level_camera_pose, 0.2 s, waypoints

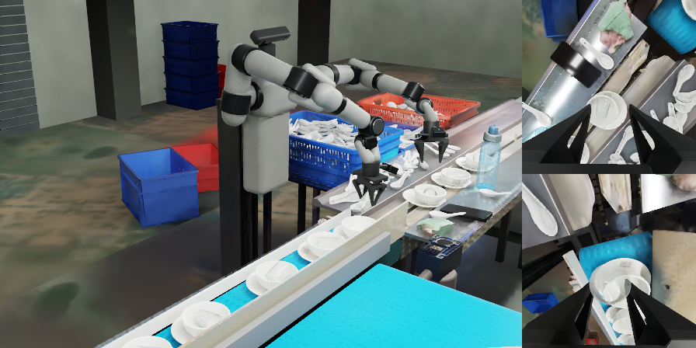R 344 730 1754, -1 100 2, 57 2 -82, 46. L 599 667 1973, -1 94 -33, -100 0 3, 59. Base. Camera 835, 0 34 94, 100 0 0
R586682689499600502557502418046 L650667743499594467400500503059 B500500500

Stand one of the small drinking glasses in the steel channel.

R596682704528592527569500428044 L650667743500595468400501502059
